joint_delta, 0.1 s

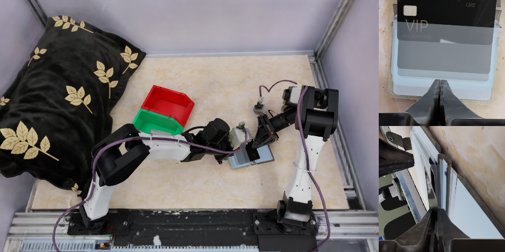R joints -11 137 87 -83 -52 -49, 280 -240 27, -27 86 -43, 9 -43 -90, 4. L joints -59 120 71 8 10 9, 245 -153 30, 23 -73 -64, -96 -30 0, 0. Camera -161 -34 953, 49 4 -87, 0 -100 -4

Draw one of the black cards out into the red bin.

R484503522478513484496
